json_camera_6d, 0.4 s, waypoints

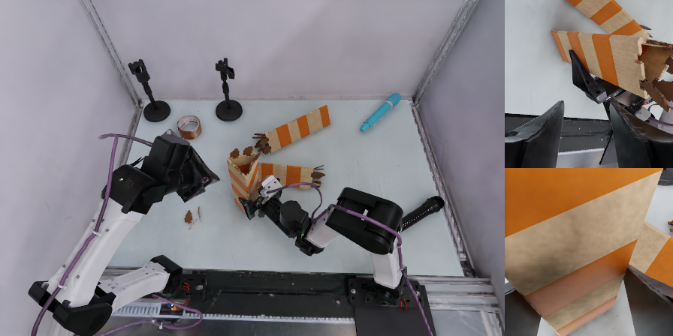R -5 74 975, -66 -61 44, 75 -58 32, 73. L -113 35 790, 29 -12 95, 77 -56 -31, 43. Camera 963, -4 -53 -85
{"right": {"position": [-0.005, 0.074, 0.975], "rotation": [-0.060, -0.543, -0.837, 0.749, -0.579, 0.322], "gripper": 0.073}, "left": {"position": [-0.113, 0.035, 0.790], "rotation": [-0.569, -0.820, 0.064, 0.771, -0.559, -0.306], "gripper": 0.043}}

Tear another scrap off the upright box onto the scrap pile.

{"right": {"position": [-0.002, 0.082, 0.985], "rotation": [-0.104, -0.563, -0.820, 0.748, -0.587, 0.309], "gripper": 0.067}, "left": {"position": [-0.058, -0.009, 0.725], "rotation": [-0.804, -0.594, 0.037, 0.567, -0.784, -0.253], "gripper": 0.044}}
